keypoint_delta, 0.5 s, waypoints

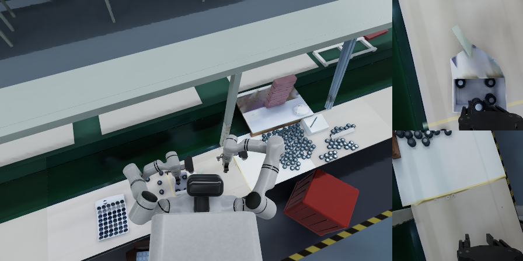R 144 1272 488, -1 100 0, 10 0 -100, 42. L -141 1332 431, 0 100 0, 15 0 -99, 29. Camera 1409, -2 86 51, 100 2 0

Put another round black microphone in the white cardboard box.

R500500500499500505500500496 L494551507500500505501500496
